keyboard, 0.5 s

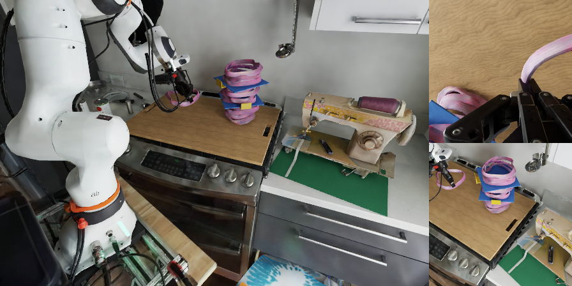R -129 467 1008, 37 93 0, -67 27 69, 6. Camera 646, -1 59 81, 100 2 0

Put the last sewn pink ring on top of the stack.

> d40 r105 e3 l1 x6
